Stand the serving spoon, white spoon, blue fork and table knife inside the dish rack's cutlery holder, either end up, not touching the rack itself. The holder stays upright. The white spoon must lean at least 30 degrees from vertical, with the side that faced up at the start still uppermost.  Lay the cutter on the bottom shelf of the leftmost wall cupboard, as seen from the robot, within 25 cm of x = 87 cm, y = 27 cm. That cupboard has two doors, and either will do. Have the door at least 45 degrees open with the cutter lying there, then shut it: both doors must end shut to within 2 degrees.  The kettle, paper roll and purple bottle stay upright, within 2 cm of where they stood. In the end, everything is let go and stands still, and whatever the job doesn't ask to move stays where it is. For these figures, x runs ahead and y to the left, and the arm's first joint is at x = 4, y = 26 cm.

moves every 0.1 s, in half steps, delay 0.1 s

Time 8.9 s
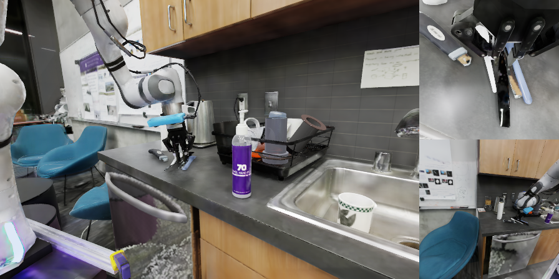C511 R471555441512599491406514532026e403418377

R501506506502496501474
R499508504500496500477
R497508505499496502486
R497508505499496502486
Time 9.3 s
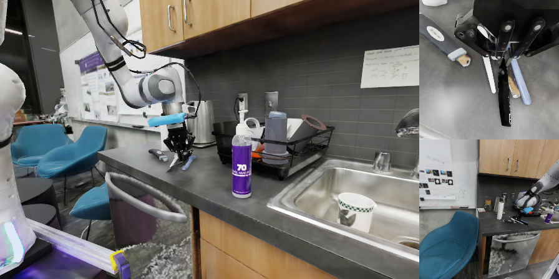C511 R471555442512599492406514532013e403417377

R497508505499496502486
R497508505
R497508505
R497508505
R497508505
R498488503
R501468503
R503448502
R503430502
R507432504
R508440506
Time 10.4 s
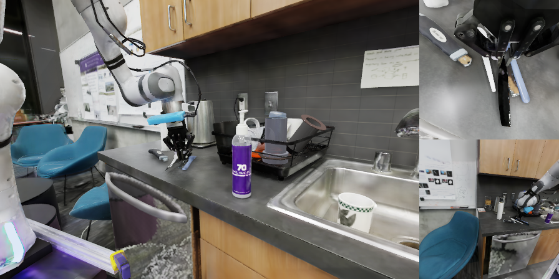C511 R471554441511599491406513532013e403417376

R511454505
R511466505
R512470503
R512472503
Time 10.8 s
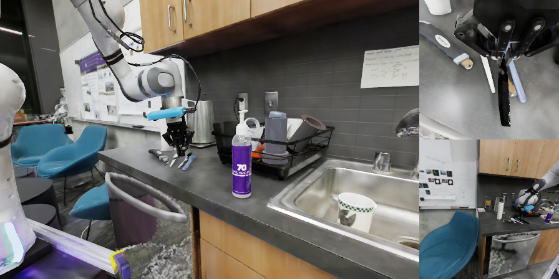C511 R470550441510599492406512532013e402415373

R512472503
R511478505
R509486504
R505496503
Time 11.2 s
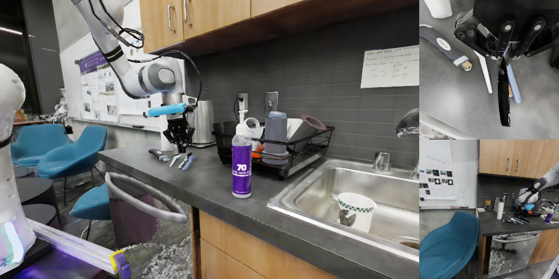C511 R472546441511599492406513531013e402415372

hold
R499506502
R499506502
R499506502
R500506500
R500506500
R500506500
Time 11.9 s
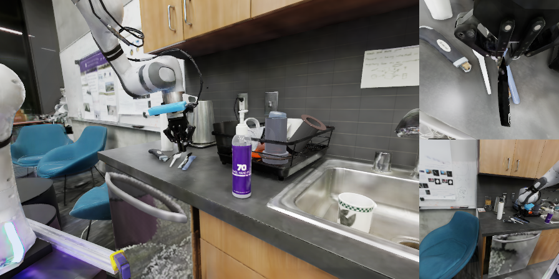C511 R472546442511599491406513530013e402415371

R500506500
hold
hold
hold
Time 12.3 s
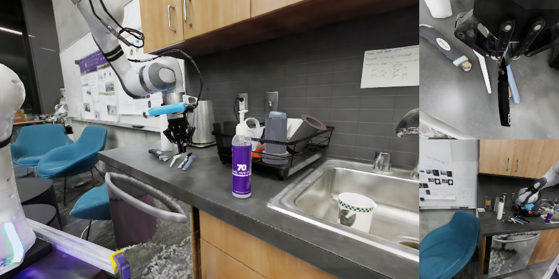C511 R472546441511599491406513530013e402415372

R502498504
R502498504
R502498504
R502498504
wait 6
R517470504511508491490
R533440508521516480490
R546412507529520471490
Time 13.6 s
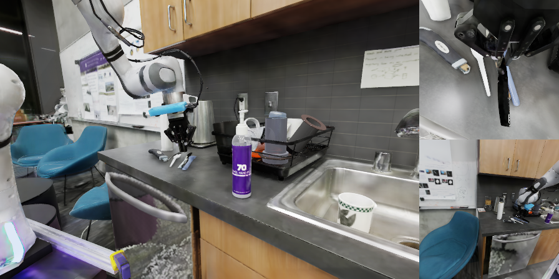C511 R474545443514599493407515532013e402415371

R546394500533524469490
R539388492536524471490
R533390491538524472490
R533394491538524472490
